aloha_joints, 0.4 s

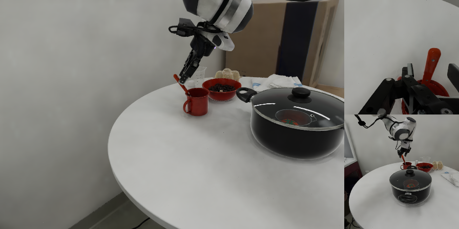R joints 2 54 -3 -71 41 138 89, 829 71 143, 32 43 -84, 87 -48 9, 50. Camera 141 382 418, 82 -31 -49, -39 -92 -7
[0.035, 0.945, -0.054, -1.237, 0.722, 2.404, 1.560, 0.59]

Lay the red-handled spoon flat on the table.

[0.030, 0.988, -0.038, -1.188, 0.740, 2.412, 1.565, 0.59]
